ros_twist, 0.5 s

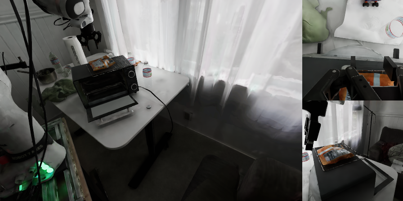R 411 460 292, 3 33 -94, 100 -8 1, 49. Camera 197 -503 565, 42 65 -63, 81 -59 -7

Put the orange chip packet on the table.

twist: {linear: {x: 0.001, y: -0.001, z: 0.000}, angular: {x: 0.00, y: 0.00, z: 0.00}}
gripper: {position: 0.050}
